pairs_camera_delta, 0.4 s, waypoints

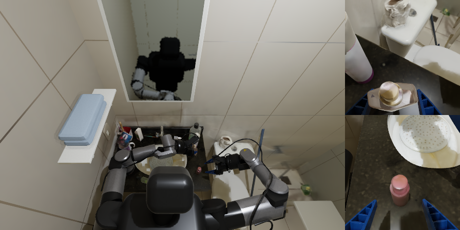R 234 360 1032, -78 38 50, 5 -75 66, 55. L 156 247 1096, 66 20 73, 46 65 -60, 48. Camera 1114, 1 -65 -76

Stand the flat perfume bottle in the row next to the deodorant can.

R: rotation rx=+0.0 ry=+0.1 rz=+0.0 grip=+1 | L: position x=-3 y=-16 z=+5 rotation rx=+1.5 ry=-1.1 rz=-0.3 grip=-43
